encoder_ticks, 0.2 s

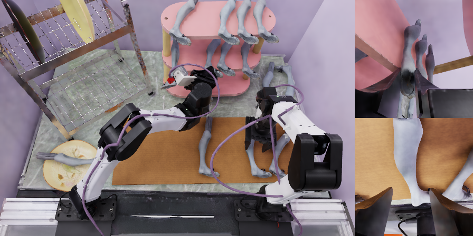R joints 0 86 55 -57 0 9, 220 -297 67, 4 -1 -100, -16 -99 0, 58. L joints -52 129 90 42 -51 -62, 469 -118 210, 100 -3 3, -4 -43 90, 21. Camera -184 19 944, 52 -2 -86, 0 -100 3
2051,3032,2679,1398,2049,2154,58,1451,3521,3072,2530,1472,1341,21

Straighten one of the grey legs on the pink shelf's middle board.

2051,3032,2679,1398,2049,2154,58,1451,3521,3072,2530,1472,1341,61
